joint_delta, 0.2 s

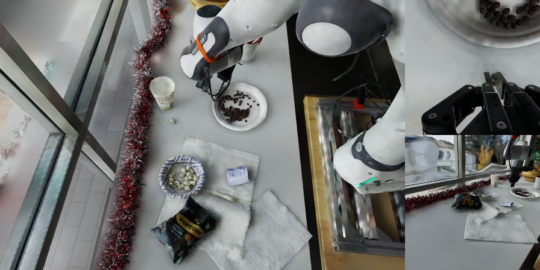R joints -7 41 -22 -117 34 153 -36, 492 -300 31, 1 -1 -100, 30 95 -1, 13. Camera 451 331 851, 4 -46 -89, -100 -9 0

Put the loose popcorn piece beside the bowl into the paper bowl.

R528460462494466452534499
